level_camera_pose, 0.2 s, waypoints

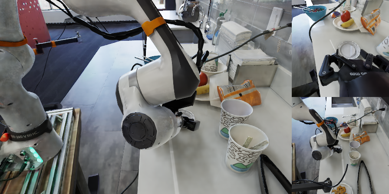R 105 422 495, 37 55 75, 89 1 -45, 89. Camera 446, -2 55 83, 100 4 0
R526605374537555575589501455089

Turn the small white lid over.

R528608374536556575590500457089
